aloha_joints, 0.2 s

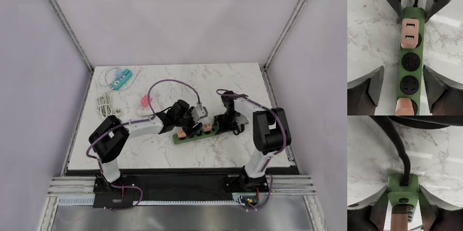R joints 10 102 62 -52 -4 88, 281 -200 23, -3 8 -100, -97 -22 1, 45. L joints -50 104 63 1 18 14, 268 -83 83, 23 -76 -61, -95 -30 1, 60. Camera -172 1 949, 50 3 -86, 0 -100 -3
[-0.880, 1.811, 1.106, 0.018, 0.313, 0.249, 0.71, 0.175, 1.778, 1.083, -0.899, -0.068, 1.542, 0.53]

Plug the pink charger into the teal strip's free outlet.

[-0.887, 1.808, 1.134, 0.079, 0.379, 0.245, 0.71, 0.175, 1.778, 1.083, -0.899, -0.068, 1.542, 0.45]
